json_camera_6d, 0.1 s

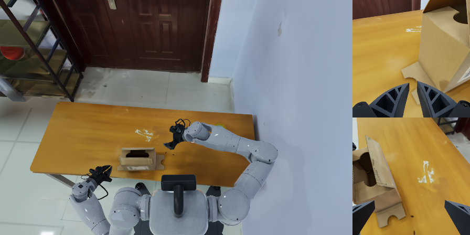R -43 120 1274, -66 16 74, 37 -79 50, 89. L -413 309 1352, 34 -35 87, 91 35 -21, 20. Camera 1424, -1 -51 -86
{"right": {"position": [-0.043, 0.120, 1.274], "rotation": [-0.659, -0.598, -0.457, 0.371, -0.786, 0.495], "gripper": 0.089}, "left": {"position": [-0.413, 0.309, 1.352], "rotation": [0.231, -0.867, -0.442, 0.911, 0.352, -0.215], "gripper": 0.020}}

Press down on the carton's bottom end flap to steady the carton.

{"right": {"position": [-0.095, 0.154, 1.274], "rotation": [-0.686, -0.490, -0.538, 0.194, -0.836, 0.513], "gripper": 0.089}, "left": {"position": [-0.411, 0.328, 1.362], "rotation": [0.224, -0.868, -0.443, 0.911, 0.348, -0.220], "gripper": 0.013}}
